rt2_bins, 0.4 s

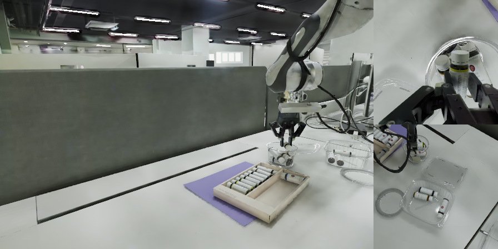R 629 -294 86, -1 0 -100, 67 74 -1, 23. Camera 185 518 376, 79 -57 -23, -59 -81 -3

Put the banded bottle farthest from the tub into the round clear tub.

0 128 128 120 128 127 127 138
